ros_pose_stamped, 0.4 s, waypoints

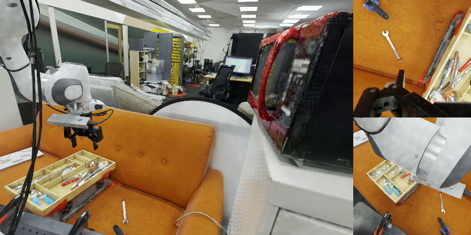R 415 34 433, 3 2 -100, -15 99 2, 86. Camera -134 -465 838, 92 19 -35, 22 -97 6
pose: {position: {x: 0.4149, y: 0.0342, z: 0.4326}, orientation: {x: -0.077, y: 0.997, z: 0.009, w: 0.014}}
gripper: {position: 0.0863}

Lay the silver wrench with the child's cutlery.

pose: {position: {x: 0.4744, y: -0.0236, z: 0.2679}, orientation: {x: -0.187, y: 0.982, z: 0.014, w: -0.005}}
